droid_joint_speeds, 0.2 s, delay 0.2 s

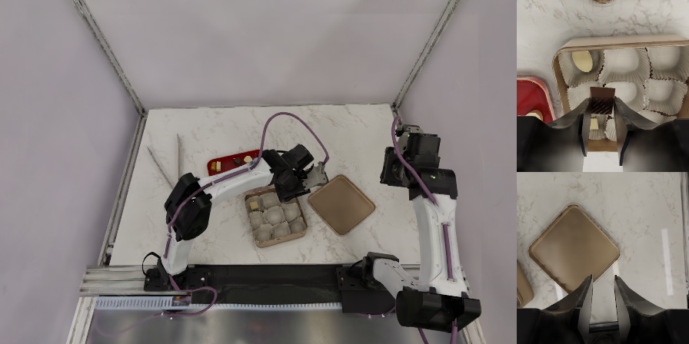R joints -9 58 67 -58 0 0, 247 -339 250, 66 -9 -75, -13 -99 0, 23. L joints -55 116 97 -50 5 23, 252 -56 112, 13 -34 -93, -98 -20 -6, 24. Camera -164 13 974, 51 3 -86, 0 -100 -3

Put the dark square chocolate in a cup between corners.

[0.00, 0.00, 0.00, 0.00, 0.00, 0.00, 0.74, -0.02, 0.02, 0.02, 0.00, 0.01, 0.01, 0.80]
